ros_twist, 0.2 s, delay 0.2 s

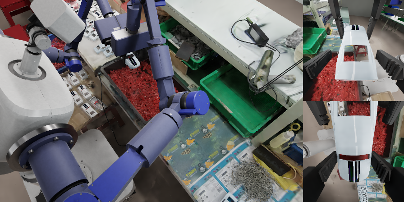R 402 33 376, -9 10 -99, 99 -13 -10, 51. L 410 92 368, -15 -89 -44, -99 12 11, 73. Camera 111 -485 1023, 31 40 -86, 80 -61 1

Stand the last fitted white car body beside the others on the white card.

right_twist: {linear: {x: 0.000, y: 0.000, z: 0.000}, angular: {x: 0.00, y: 0.00, z: 0.00}}
right_gripper: {position: 0.040}
left_twist: {linear: {x: 0.002, y: -0.002, z: -0.001}, angular: {x: 0.01, y: 0.01, z: 0.01}}
left_gripper: {position: 0.074}
